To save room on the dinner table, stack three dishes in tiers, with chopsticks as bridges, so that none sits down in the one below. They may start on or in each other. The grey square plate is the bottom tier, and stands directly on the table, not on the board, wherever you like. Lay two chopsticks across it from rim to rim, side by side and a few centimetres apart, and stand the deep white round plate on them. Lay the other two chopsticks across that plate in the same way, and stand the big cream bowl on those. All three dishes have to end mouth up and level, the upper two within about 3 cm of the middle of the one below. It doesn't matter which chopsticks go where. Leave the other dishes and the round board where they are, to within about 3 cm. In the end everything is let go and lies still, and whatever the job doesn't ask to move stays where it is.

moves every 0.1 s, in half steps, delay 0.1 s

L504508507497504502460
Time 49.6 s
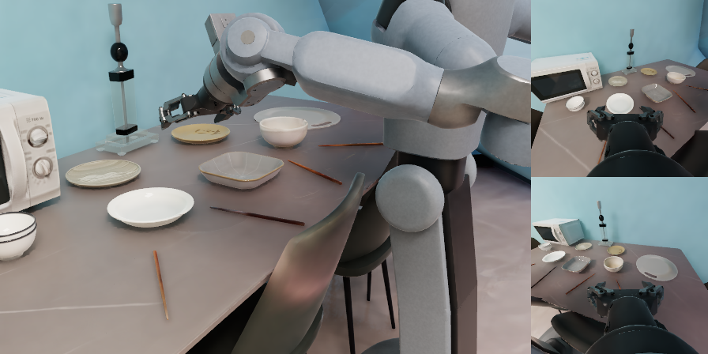C521 R600568669422559521525500597103e710539581 L465566492456557569585502552104e583539410

L509514513495510503460
L521530529489524509460e487450484
L529544538483536514460e476440482
L536558541473548517462
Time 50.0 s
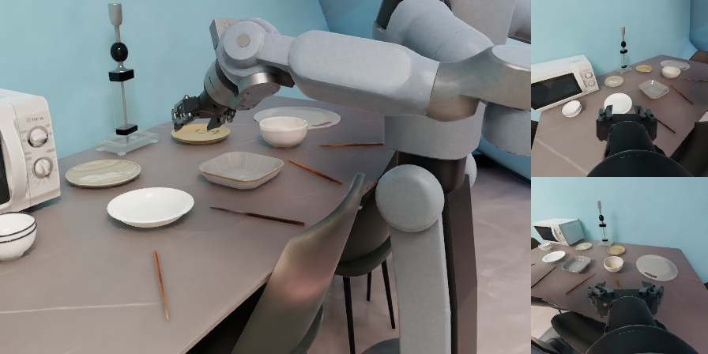C521 R600568669422559521525500597103e710539581 L468569496460558571590511542057e580535409

L540556548471556521475
L537554545470558524490
L534552542470560524500
L534548542469562522500
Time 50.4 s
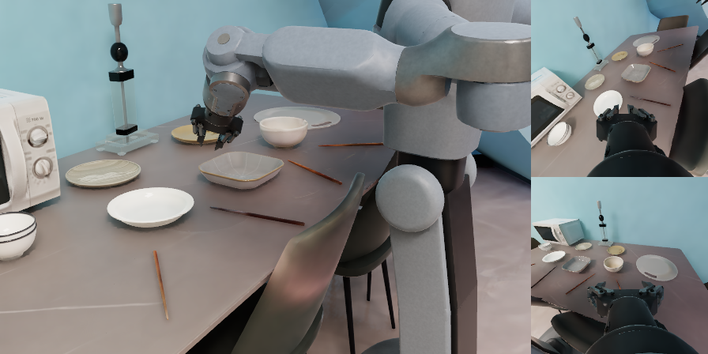C521 R600568669422559521525500597103e710539581 L475581505478568569595532499026e569527406

L532546539469560522500
L531544537470560524500
L533542536470562524500
L533544536469562525500
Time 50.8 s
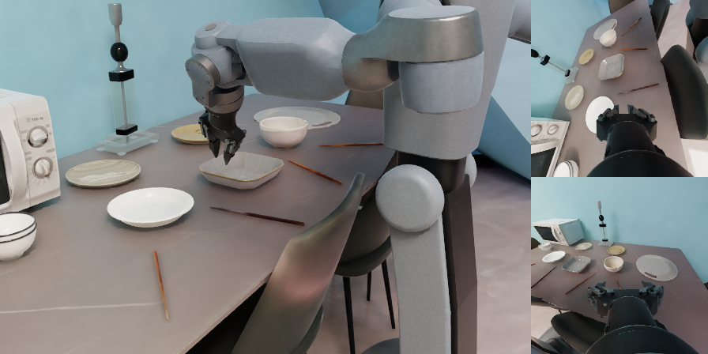C521 R600568669422559521525500597103e710539581 L480590513493581559577542452026e551523407

L531542537469560525500
L535542539470562524500
L535542539470562524500
L535546539469562522500
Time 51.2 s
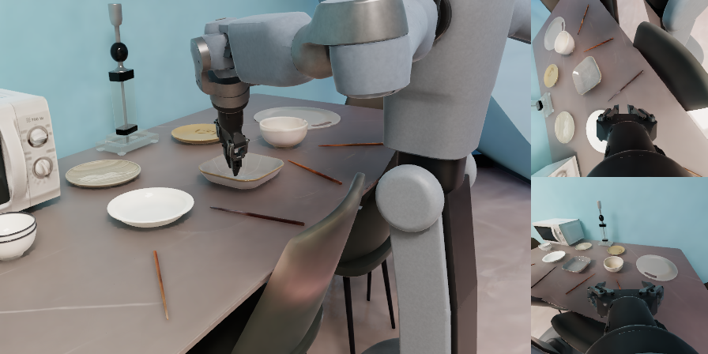C521 R600568669422559521525500597103e710539581 L486599520498591540539538416026e531519412

L538546540469562522500
L539550542469560525500
L543554544470560524500
L543552544474554519500
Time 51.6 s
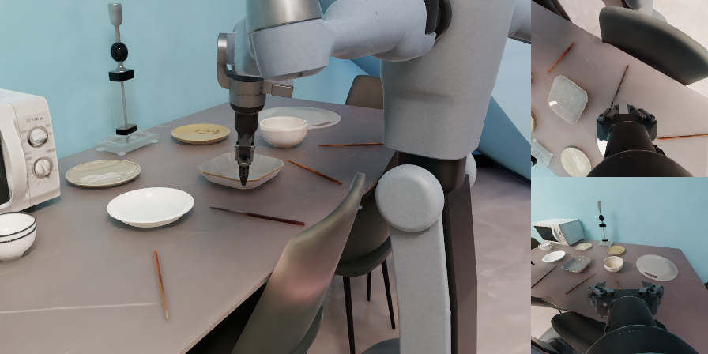C521 R600568669422559521525500597103e710539581 L492609529493598520493520402026e508518426

L537550538476544515500
L527538528483530511500
L521526517490518507500
L510516508493508504500
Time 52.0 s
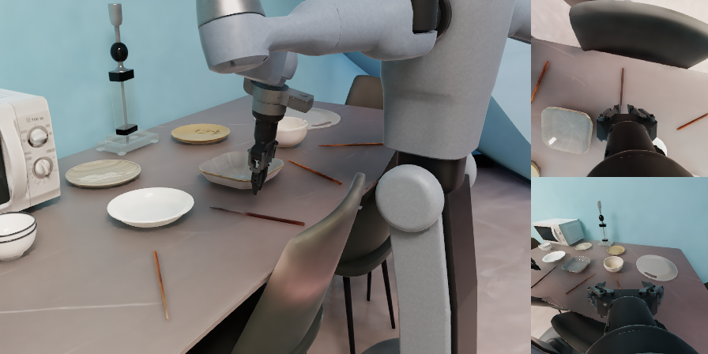C521 R600568669422559521525500597103e710539581 L498617536487599509464504407026e491518444

L506510506497506502500e483488525
L501504502e493486512
L497498502
hold
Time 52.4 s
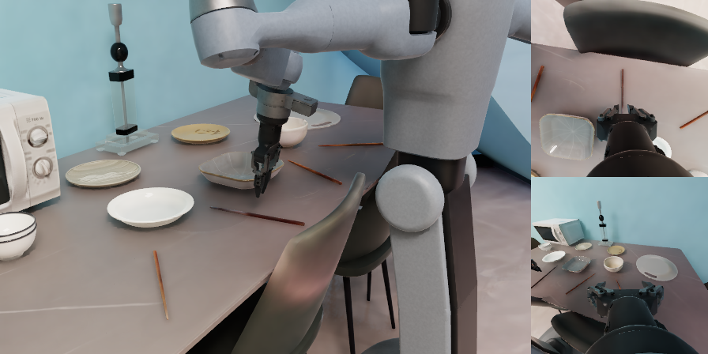C521 R600568669422559521525500597103e710539581 L499619537486599507461501408026e488517448

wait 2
L497512502
L495524503
L492548503
L491564504
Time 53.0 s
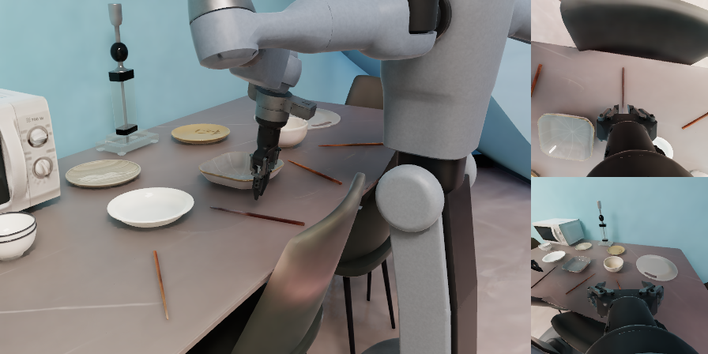C521 R600568669422559521525500597103e710539581 L498622538485599508460502408026e487518450

L492556498
L495540496e489498524
L497524499e490490521
L494514499
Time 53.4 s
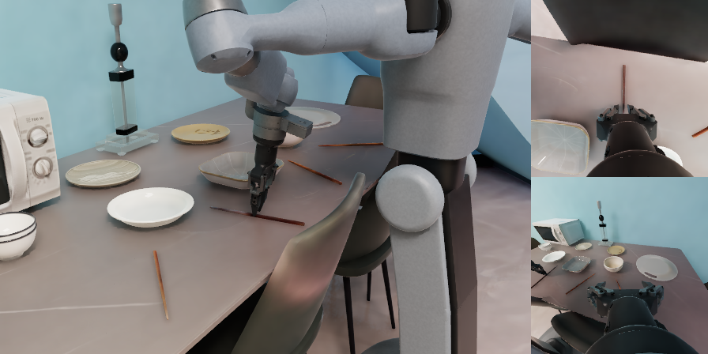C521 R600568669422559521525500597103e710539581 L497632538486599508461501408026e485520454

L496506500
hold
hold
hold
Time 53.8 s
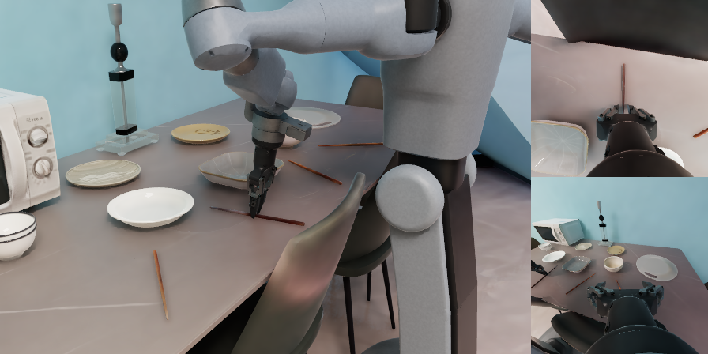C521 R600568669422559521525500597103e710539581 L497633538486599508461501408026e485519455

L500502500500500500474
L500502500500500500474
L502502499500500500485
L502502499500500500495
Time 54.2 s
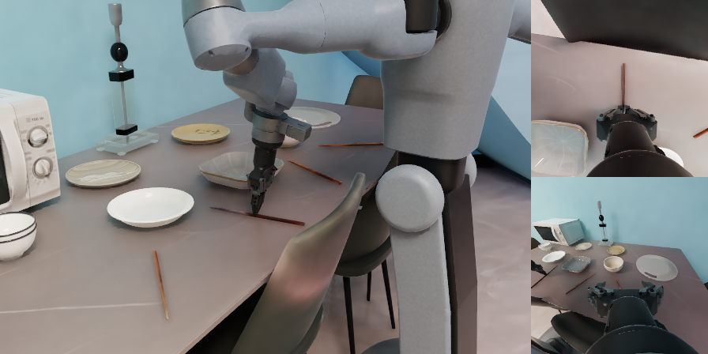C521 R600568669422559521525500597103e710539581 L497633538485599508461501408006e485519455

L502502499499500498495
L502500499499500498495
hold
hold
hold
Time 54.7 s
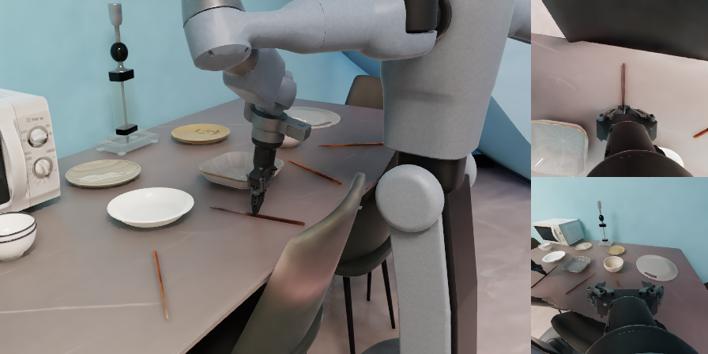C521 R600568669422559521525500597103e710539581 L497633538486599507461501408006e485519455

L502486499
L502472499
L495446503
L495428503
L494420506
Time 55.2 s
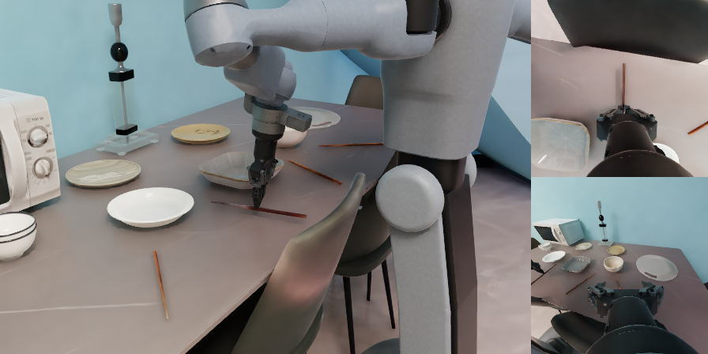C521 R600568669422559521525500597103e710539581 L497626537487599506461501408006e486517453

L496420505
L494420506
L494420506e510466486
L494424506e510462489
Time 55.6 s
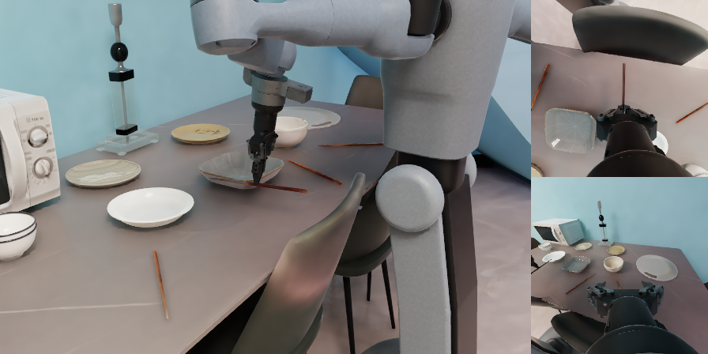C521 R600568669422559521525500597103e710539581 L497611538487599506461501408006e488512449

L493426504
L490448533
L486466564502502503495
L482492602502506503495
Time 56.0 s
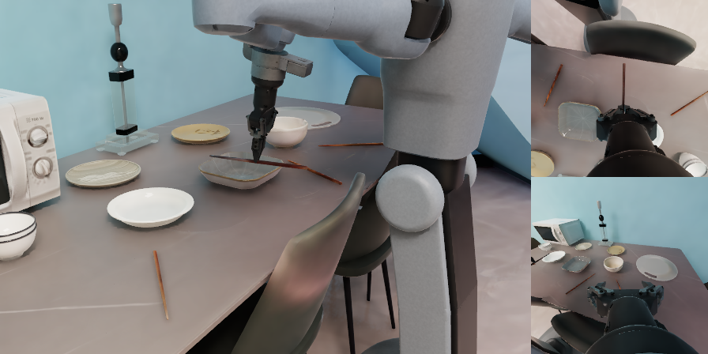C521 R600568669422559521525500597103e710539581 L497599542487599507460501408006e487506453

L477510627502508503495e455452644
L479528640501508502495e463458660
L469532639499508503495
L472540642500508500495
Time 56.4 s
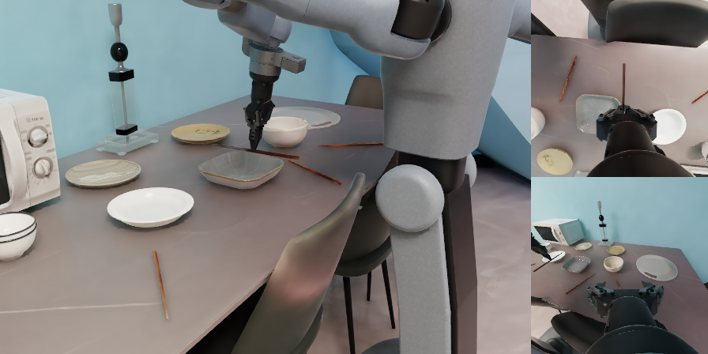C521 R600568669422559521525500597103e710539581 L495602567486599508454501411006e479499480

L474542641500508500495
L476542629501506502495
L478540617503504501495
L482534583
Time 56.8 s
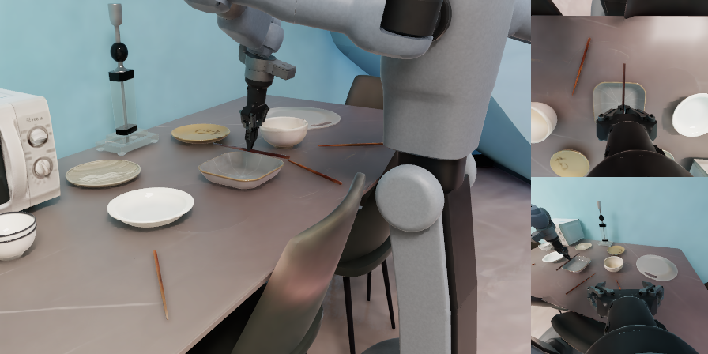C521 R600568669422559521525500597103e710539581 L491611594487599509448501415006e478503506

L484526556501500502495
L488518529
L494512516
L496506505
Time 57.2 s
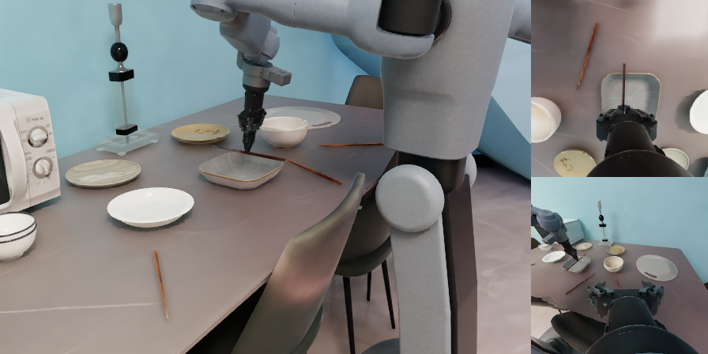C521 R600568669422559521525500597103e710539581 L489616604487599509447501415006e480507516

hold
hold
hold
L498508501
L500516500
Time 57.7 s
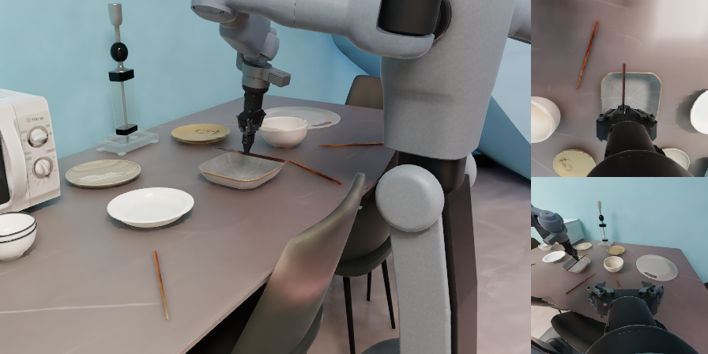C521 R600568669422559521525500597103e710539581 L489617604487599509447501415006e480507517

L499522498
L497520499
L497514499
L498510501
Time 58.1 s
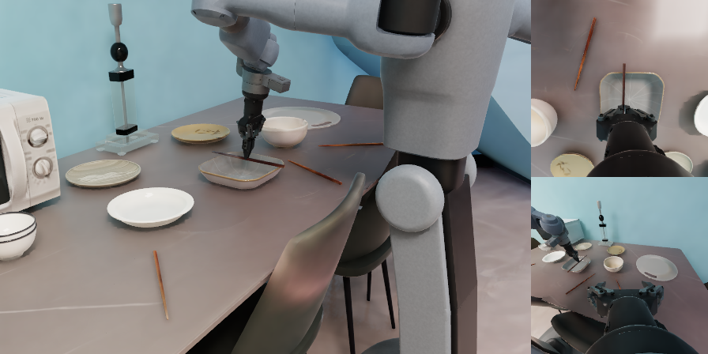C521 R600568669422559521525500597103e710539581 L489621604487599509447501415006e480509517

L499504503
hold
hold
hold
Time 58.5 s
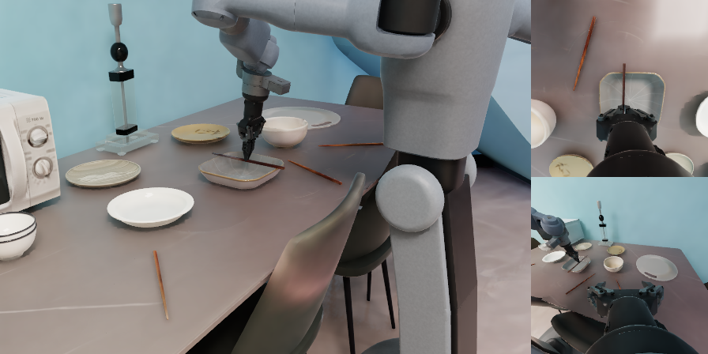C521 R600568669422559521525500597103e710539581 L489622604487599509447501415006e480510518

L500500500500500500514
L500500500500500500514
L500500500500500500511
hold
hold
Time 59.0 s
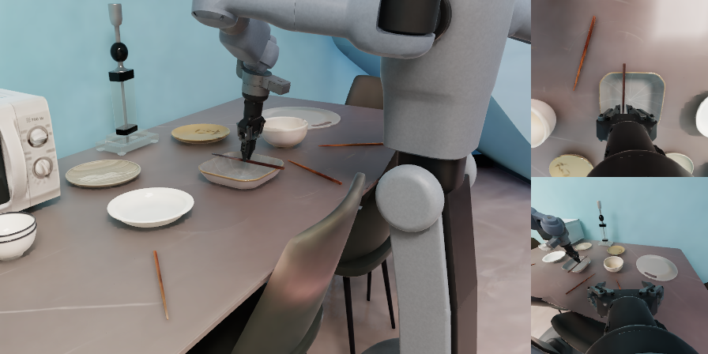C521 R600568669422559521525500597103e710539581 L489622604487599509447501415018e480510518

hold
L500488500500500500507
L500476500500500500507
L506450501499504503505
L513432501500508504500
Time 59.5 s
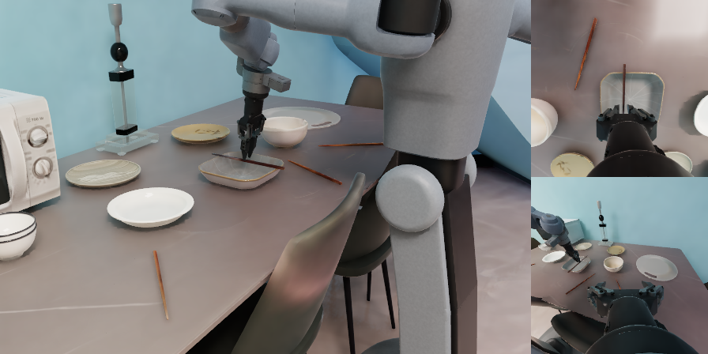C521 R600568669422559521525500597103e710539581 L489619604487599509447501415024e480508518

L549440506503518508500
L578456507502524511500
L617484508502530511500
L631500511506534513500
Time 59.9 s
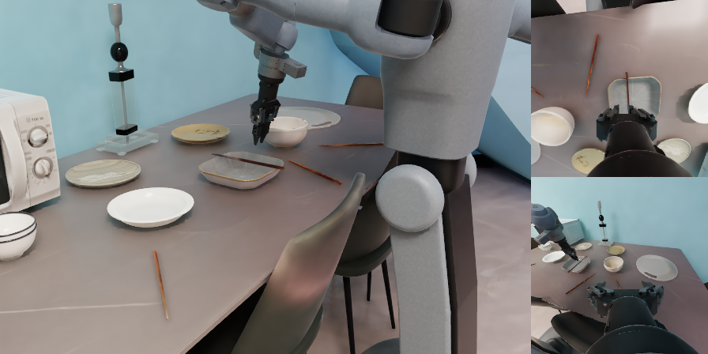C521 R600568669422559521525500597103e710539581 L500609606482598513437498422024e482502520

L637520506507532510500
L635530503507530507500
L614540500506522501500
L597542499505516497500
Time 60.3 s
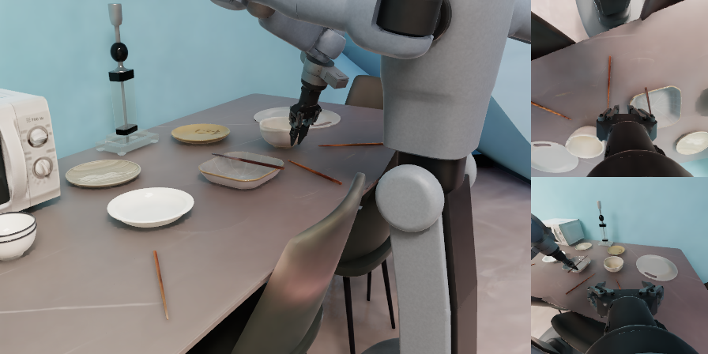C521 R600568669422559521525500597103e710539581 L526613609479595523423498437025e486503531

L559534500502510496500
L544526498500506496500e500546512
L519516500e496544500
L515512497
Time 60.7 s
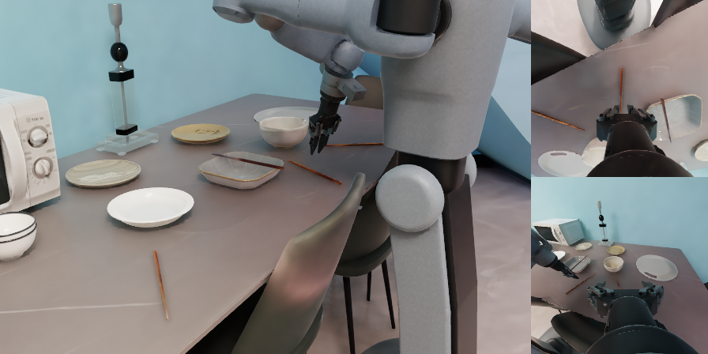C521 R600568669422559521525500597103e710539581 L538619609482595526419500442025e488510537

hold
hold
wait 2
L498510504
L494522506
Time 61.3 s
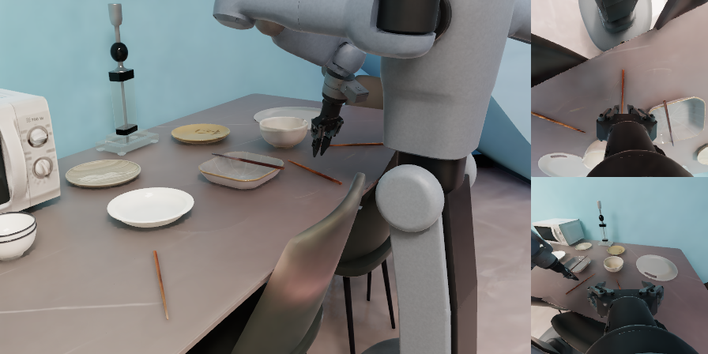C521 R600568669422559521525500597103e710539581 L539620609482595526419501442025e488513537

L492544510
L488560515e500554500
L490552511e498554497
L493538504
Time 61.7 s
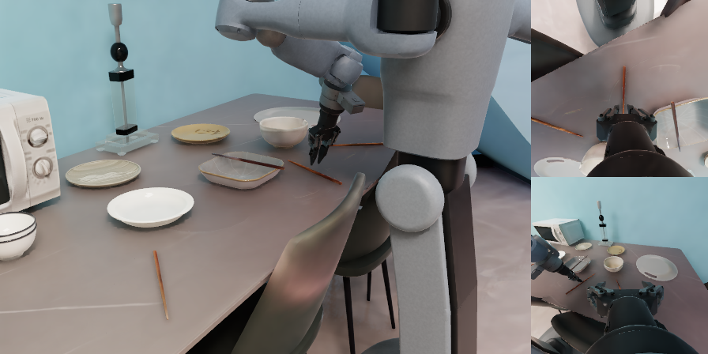C521 R600568669422559521525500597103e710539581 L538628612482595526418501442025e489519538

L493520504
L496514500
L500506500
Le496510493
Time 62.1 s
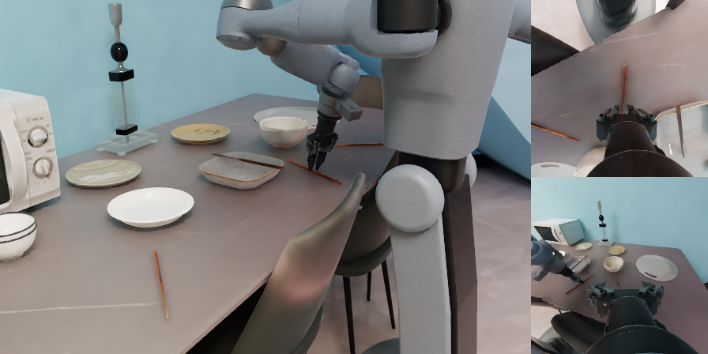C521 R600568669422559521525500597103e710539581 L536632613482595526419501441025e489523538

Le496508493
hold
hold
hold
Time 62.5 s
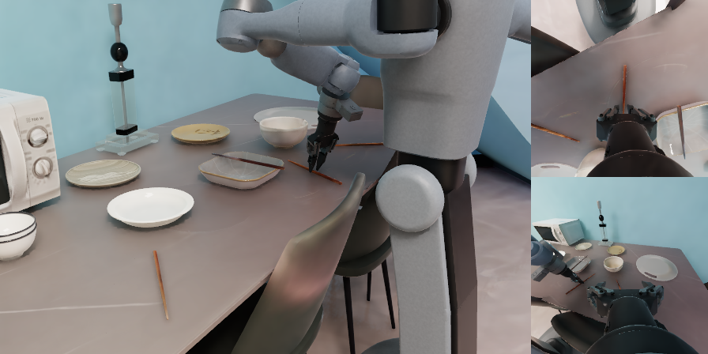C521 R600568669422559521525500597103e710539581 L537633613483595526419501442025e489524538

hold
L498502501502502499475
L500502500502502499475
L501502497500500500485
L503502501500500500495
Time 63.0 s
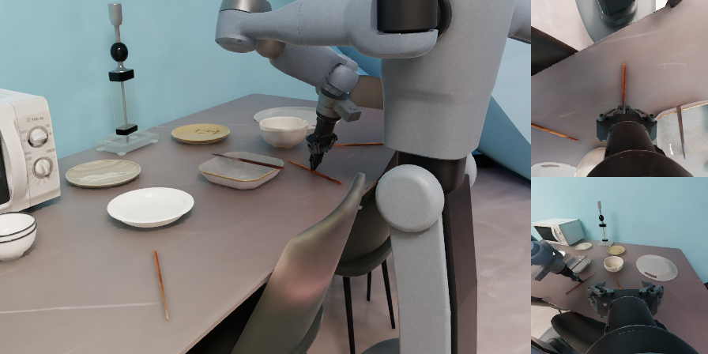C521 R600568669422559521525500597103e710539581 L536633613483595526419501442006e489524537

L503502501500500500495
L503500501500500500495
hold
L502488499
L500476500
L482448498500494500495
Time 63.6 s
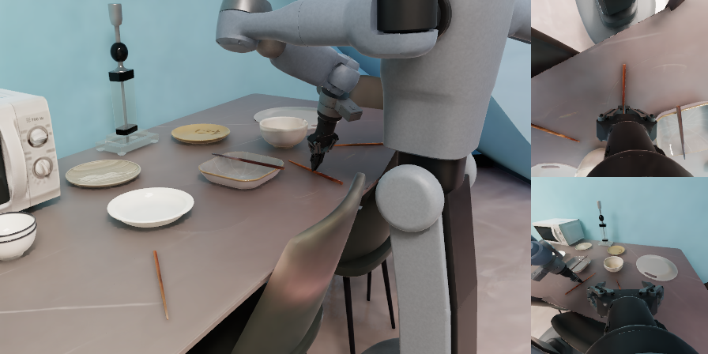C521 R600568669422559521525500597103e710539581 L537632612483595526418501442006e488524537

L463428491501490502495
L425426479503484501495
L400436467501480502495
L376454459501474502495
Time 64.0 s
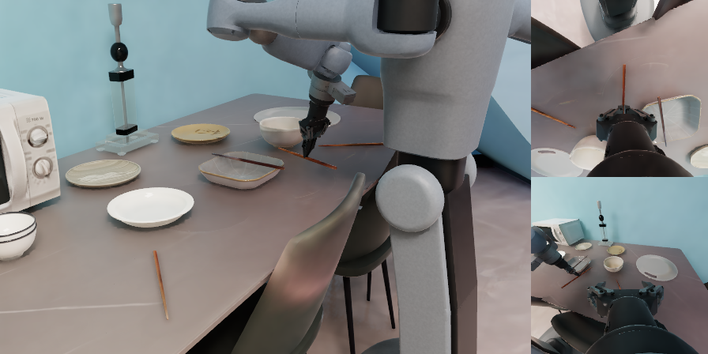C521 R600568669422559521525500597103e710539581 L527620609481595524424501435006e484517529

L376468459501474502495
L371482455500472500495e477464417
L372488457500474500495e484466424
L381492463501478502495
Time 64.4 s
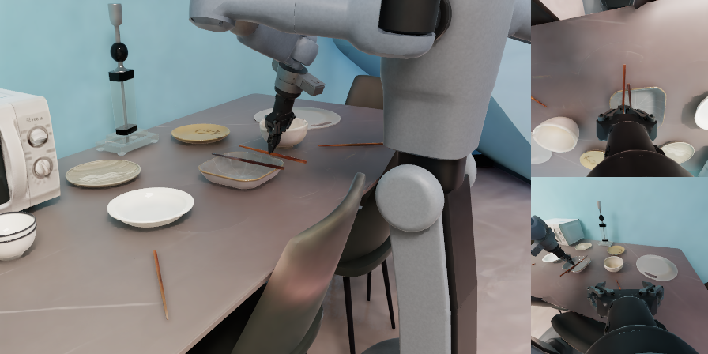C521 R600568669422559521525500597103e710539581 L502615600477595520437501422006e479511512

L397498466501482502495
L431504478501490502495
L450506485501494502495
L474506493
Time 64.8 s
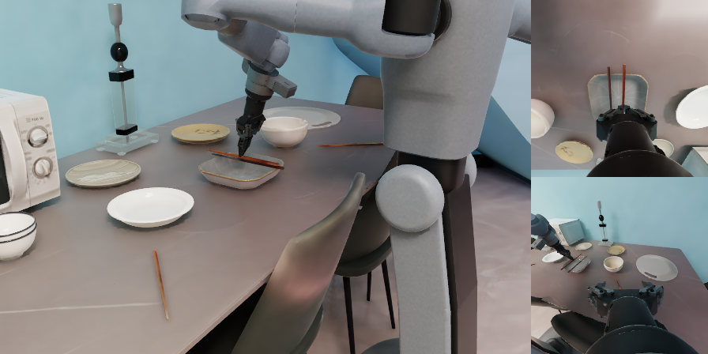C521 R600568669422559521525500597103e710539581 L485615594474595518446501416006e477509502

L482508495
L494504499
L496500498
L496498500
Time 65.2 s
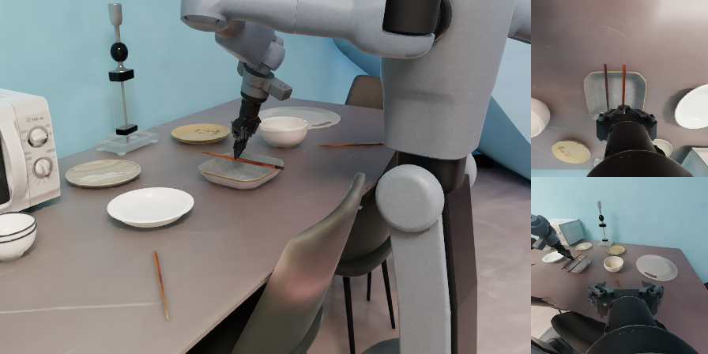C521 R600568669422559521525500597103e710539581 L483617593474595518446501416006e477510501

L496498500
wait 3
L498508501
L499516503
L503522501
L504522502
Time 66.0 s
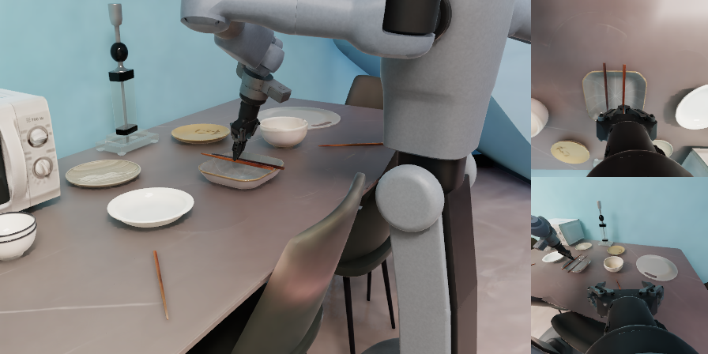C521 R600568669422559521525500597103e710539581 L482618593474595518446501416006e477511501

L503516501
L503512501
L501506502
L503504501
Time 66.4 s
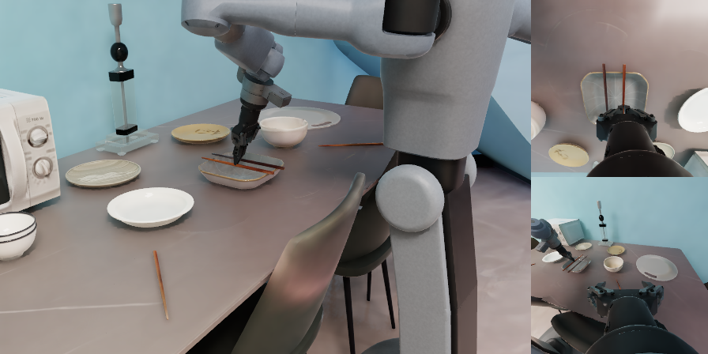C521 R600568669422559521525500597103e710539581 L482621593474595518447501416006e477512502

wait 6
L501500502500500500514
L500500500500500500514
L500500500500500500512
hold
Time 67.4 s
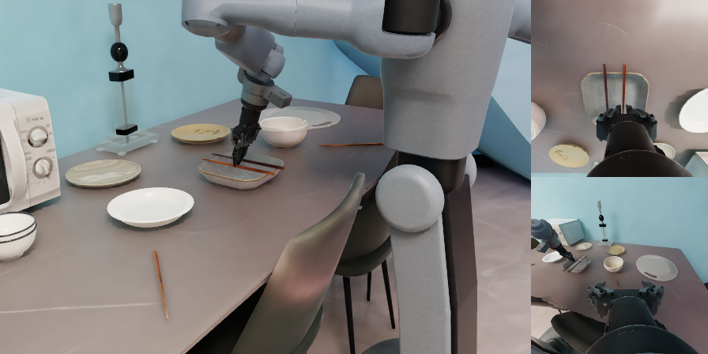C521 R600568669422559521525500597103e710539581 L483621594474595518446501416017e477512502

hold
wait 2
L500486500500500500510
L500472500500500500510
L493444490495504508507
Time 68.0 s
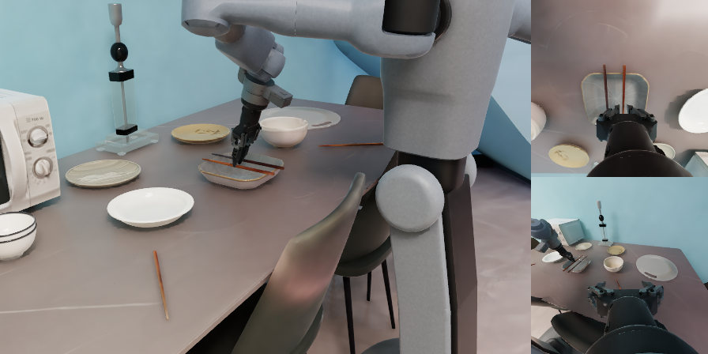C521 R600568669422559521525500597103e710539581 L483620593474595518446501416024e477511502

L488428482490510514500
L481440453473516525500
L470458424460518533500
L472486409448524538500e527428575
